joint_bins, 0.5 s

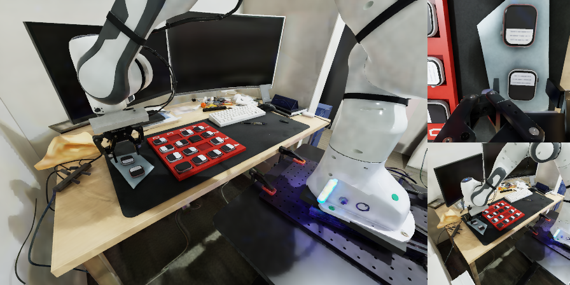R joints 29 37 5 -103 -7 140 44, 536 363 31, -1 -1 -100, 12 99 -1, 66. Camera -3 475 368, 61 -60 -52, -70 -72 1

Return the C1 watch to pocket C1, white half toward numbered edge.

128 130 128 129 128 129 128 192
